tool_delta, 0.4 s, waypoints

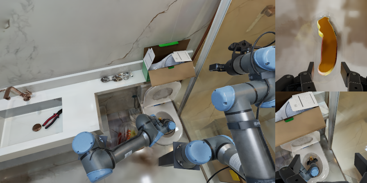R 436 599 456, 6 86 50, 100 -1 -10, 87. L 307 1631 512, -15 88 44, -97 -4 -26, 47. Camera 1046, 2 88 48, 100 -2 0

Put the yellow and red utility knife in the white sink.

R500500500500500500499 L500502532500500500501
